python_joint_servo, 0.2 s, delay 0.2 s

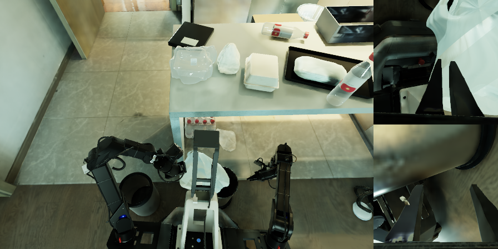R joints -18 152 -92 33 55 -47, 291 -322 212, -12 80 -59, 15 -57 -81, 44. L joints -64 81 -52 20 17 -63, 198 91 552, 9 -44 -89, 20 -87 45, 5. Camera -112 43 1477, 54 4 -84, 5 -100 -1
right.servo_j([-0.312, 2.645, -1.610, 0.577, 0.956, -0.814])
right.gripper.move(0.044)
left.servo_j([-1.111, 1.415, -0.906, 0.351, 0.305, -1.099])
left.gripper.move(0.005)

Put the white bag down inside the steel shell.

right.servo_j([-0.314, 2.880, -1.835, 0.710, 1.165, -0.948])
right.gripper.move(0.045)
left.servo_j([-0.970, 1.253, -0.931, 0.568, 0.226, -0.783])
left.gripper.move(0.000)
